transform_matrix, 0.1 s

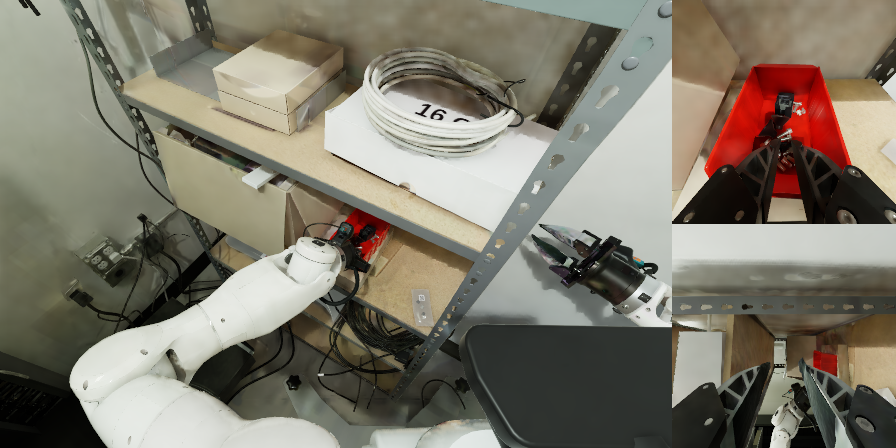R 403 -243 271, 75 67 0, 0 0 -100, 34. L 492 122 86, 62 -38 -69, -52 -86 0, 13. Camera 21 159 800, 61 1 -79, 1 -100 0
right matrix: 0.665 0.001 0.747 0.403 -0.747 0.002 0.665 -0.243 -0.001 -1.000 0.002 0.271; gripper: 0.034
left matrix: 0.589 -0.516 0.622 0.492 -0.355 -0.856 -0.375 0.122 0.726 0.001 -0.687 0.086; gripper: 0.013

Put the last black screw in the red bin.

right matrix: 0.666 0.002 0.746 0.403 -0.746 0.002 0.666 -0.242 0.000 -1.000 0.003 0.271; gripper: 0.035
left matrix: 0.591 -0.522 0.615 0.495 -0.356 -0.853 -0.382 0.119 0.724 0.007 -0.690 0.080; gripper: 0.000
